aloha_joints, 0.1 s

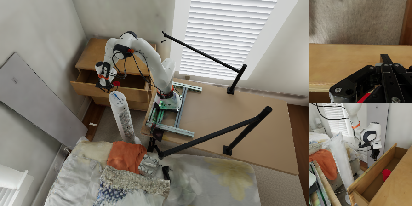R joints -5 45 -1 -116 3 161 73, 561 -58 715, -1 0 -100, 99 14 -1, 0. Camera -160 864 2065, 15 -55 -82, -96 -27 0
[-0.082, 0.790, -0.012, -2.025, 0.046, 2.813, 1.283, 0.00]

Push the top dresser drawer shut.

[-0.095, 0.829, -0.023, -1.976, 0.044, 2.818, 1.271, 0.00]
